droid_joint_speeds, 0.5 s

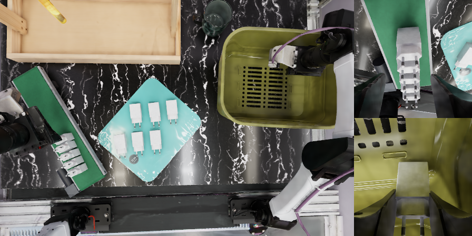R joints -12 142 131 -73 5 -98, 489 -457 72, 10 -9 -99, 99 -7 10, 36. L joints 9 91 78 -71 1 -13, 267 341 156, 12 1 -99, 38 -93 4, 56. Camera 313 0 741, 1 -4 -100, -2 -100 4

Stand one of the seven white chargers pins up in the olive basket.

[0.01, 0.01, 0.01, 0.00, 0.02, 0.00, 0.41, 0.00, 0.00, 0.00, 0.00, 0.00, 0.00, 0.35]
